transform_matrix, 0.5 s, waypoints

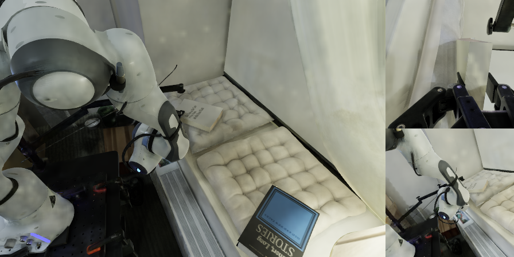R 503 318 83, 61 78 -10, 4 10 99, 28. Camera 369 -366 688, 19 69 -70, 96 -26 0
matrix: -0.791 0.044 0.611 0.503 0.612 0.098 0.785 0.318 -0.026 0.994 -0.105 0.083; gripper: 0.028

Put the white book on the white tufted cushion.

matrix: -0.777 0.033 0.629 0.496 0.629 0.060 0.775 0.285 -0.012 0.998 -0.067 0.121; gripper: 0.000
